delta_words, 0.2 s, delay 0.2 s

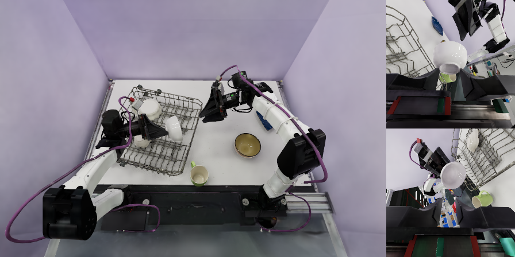R 42 567 392, -93 35 -10, 34 94 5, 38. L -118 618 356, 94 8 33, 27 -78 -57, 61. Camera 857, 0 86 51, 100 0 0

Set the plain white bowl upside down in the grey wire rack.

R right 60 down 49 near 16 tipaway 4 cw 2 tipright 20 open 1 L left 71 down 37 away 9 tipnear 8 ccw 11 tipleft 19 close 14
